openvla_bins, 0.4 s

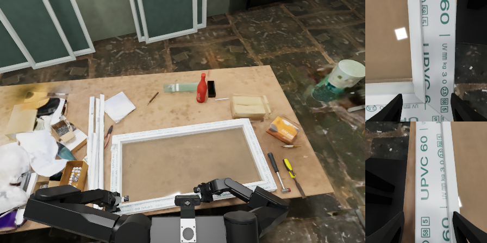R 89 453 1246, -63 55 55, -14 -78 61, 54. L -369 487 1207, 24 55 80, 13 80 -58, 53. Camera 1361, 0 -57 -82

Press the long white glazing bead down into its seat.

143 122 95 128 128 127 139 105 92 120 128 126 128 141
